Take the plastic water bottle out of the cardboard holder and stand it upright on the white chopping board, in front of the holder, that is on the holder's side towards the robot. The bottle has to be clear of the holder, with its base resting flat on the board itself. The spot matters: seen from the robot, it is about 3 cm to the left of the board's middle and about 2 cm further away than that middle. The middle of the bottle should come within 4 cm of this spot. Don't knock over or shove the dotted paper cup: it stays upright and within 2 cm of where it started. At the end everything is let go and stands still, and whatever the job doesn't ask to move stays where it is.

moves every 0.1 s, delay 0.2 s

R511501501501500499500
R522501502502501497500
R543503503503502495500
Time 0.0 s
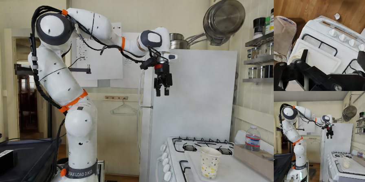C504 R532521430504599485471516594087e419462393

R560503502504503493500
R577503502504504491500
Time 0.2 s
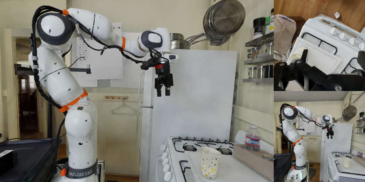C504 R535522431507599486472515595087e420461394

R588503502504504490500
R593502503505504490500
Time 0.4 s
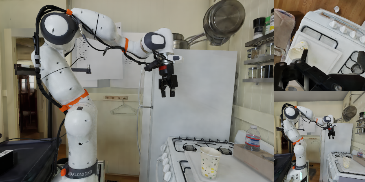C504 R544523431511599489473514595087e425460395

R595502504505505490500
R596502504505505490500
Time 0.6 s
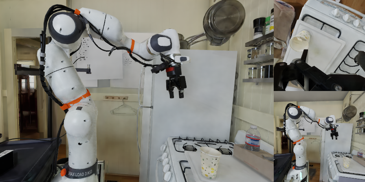C504 R557524432517598492475512596087e432459397

R597501505505505490500
R597501505505505489500
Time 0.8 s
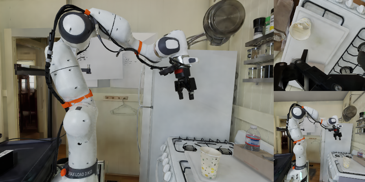C504 R569525432522597495478510597087e441458398

R597502505505505489500
R598503505505505489500
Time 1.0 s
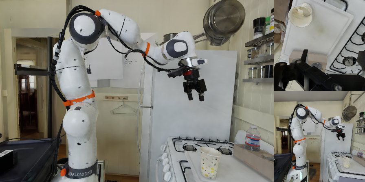C504 R582526433527596497480508598087e450458399

R598504505505505489500
R598506505505505489500
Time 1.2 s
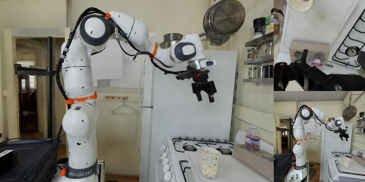C504 R595527434532595500482506598087e459459401

R599507505505505489500
R598510506505505489500
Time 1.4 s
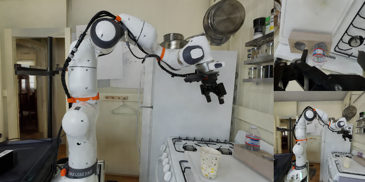C504 R608528435538593502484504599087e468461402

R598513506505505488500
R590516506504504491500
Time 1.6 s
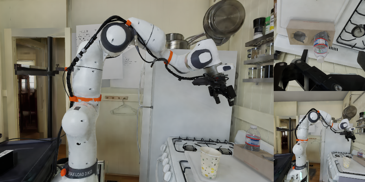C504 R621530435542591504486502599087e478464403

R582518505502503494500
R566515504501502496500
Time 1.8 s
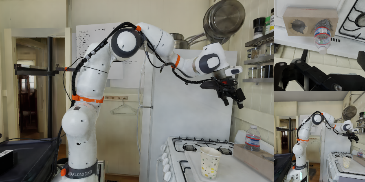C504 R633533436547588505488500599087e487469404

R553511503500502497500
R536504501
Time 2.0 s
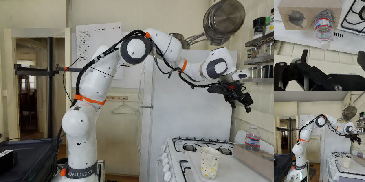C504 R642537437548588506488500599087e495474405

R522498500
R513495499
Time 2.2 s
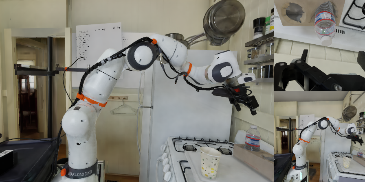C504 R648539437549587506489499599087e500478405

R507493498
R505494498
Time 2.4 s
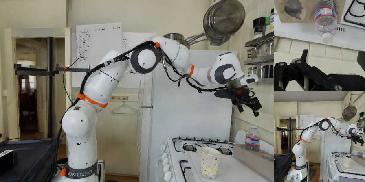C504 R650539438549587506489499599087e501480405

R504496498
R503498498
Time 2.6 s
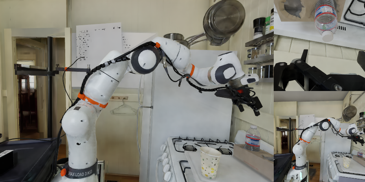C504 R650538437550586506489499599087e502480405

R502500499
hold
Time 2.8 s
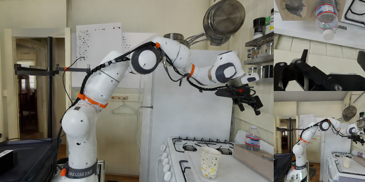C504 R651537437550587505489500599087e502480406

hold
hold
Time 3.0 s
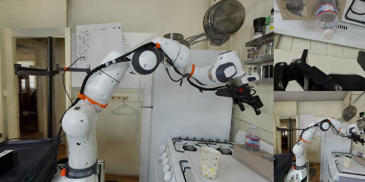C504 R651538437550587505490500599087e502481406

hold
hold
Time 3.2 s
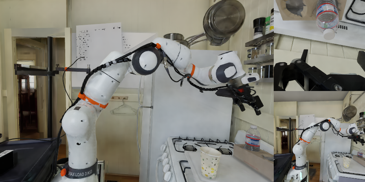C504 R651538437550587505490500599087e503481406

hold
R501507501
R503514501
R507526502
R510536503
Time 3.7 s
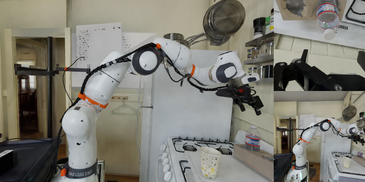C504 R651539437549587505490500600087e503481406

R514539503
R517538504
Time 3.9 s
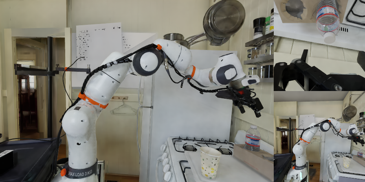C504 R651543437548588504490501600087e504483406

R516530503
R516521503501499497500
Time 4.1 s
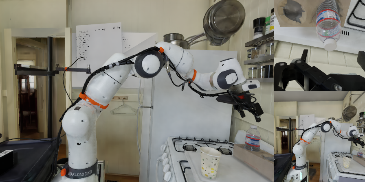C504 R653550438547588504490501600087e506485407

R513510503501499497490
R511504502501500497490
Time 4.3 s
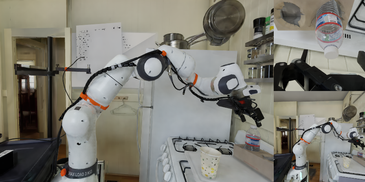C504 R654555438547588504490501600087e508487407

R508499502501500497460
R507498501501500497460
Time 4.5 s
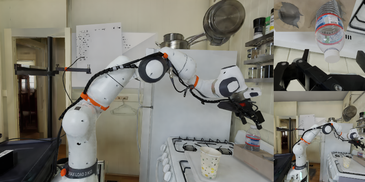C504 R655556438548588504490501600076e509489407

R505498501501499497460
R505499501501499498460
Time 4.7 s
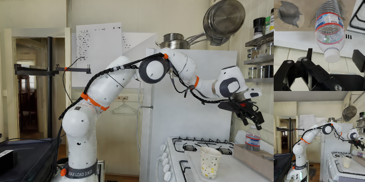C504 R656556438548588504490501600063e509489407

R505499501501499498460
R505499501501499498460
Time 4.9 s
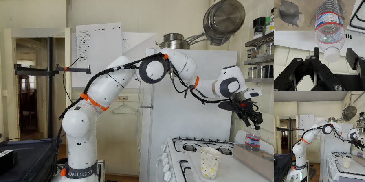C504 R656556438548588504490501600042e509489407

R504500501501499498467
R503500500501500498473
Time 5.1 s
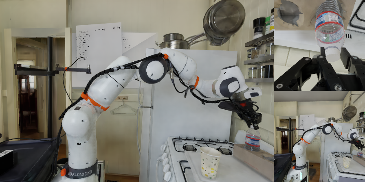C504 R656556438548587504490500600027e510489407

R502500500501500499473
R501500500500500499473
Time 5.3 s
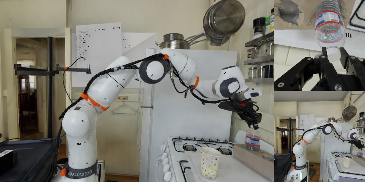C504 R657556438549587505490500599027e510489407

hold
hold
